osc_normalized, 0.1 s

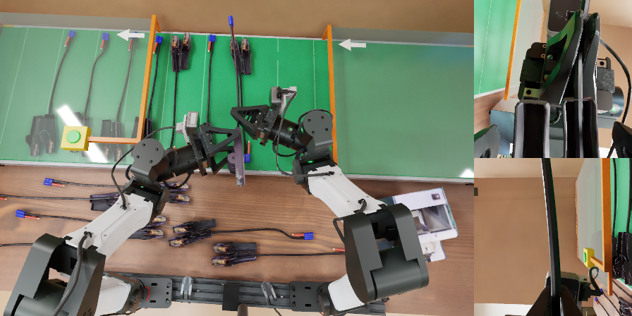R 414 0 216, 38 92 -1, -3 0 -100, 7. L 344 6 209, 37 -93 -5, 16 1 99, 79. Camera 145 3 858, 25 -1 -97, 3 -100 2

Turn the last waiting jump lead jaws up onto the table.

[0.000, 0.000, 0.000, 0.000, 0.000, 0.000, 1.00, -0.007, -0.006, -0.015, 0.002, 0.010, -0.006, -0.70]
